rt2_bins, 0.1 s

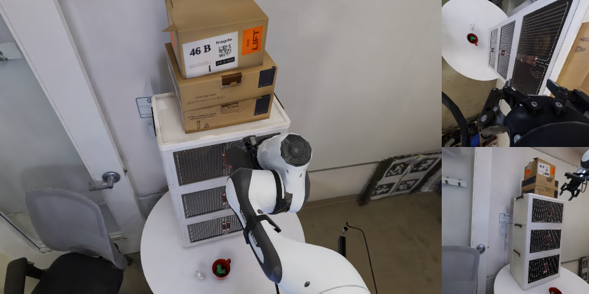R 536 -189 799, 60 -7 -80, 80 7 60, 87. Camera 29 126 1492, 63 -26 -73, -39 -92 0

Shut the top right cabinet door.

0 127 128 128 128 128 128 0
